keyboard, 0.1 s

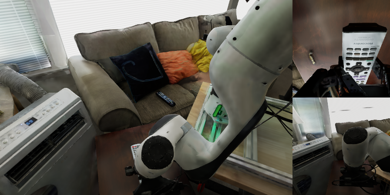R -12 629 336, -11 92 38, -97 0 -26, 51. Camera 765, 0 63 78, 100 0 0

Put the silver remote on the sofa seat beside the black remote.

> a4 r2 w14 x40
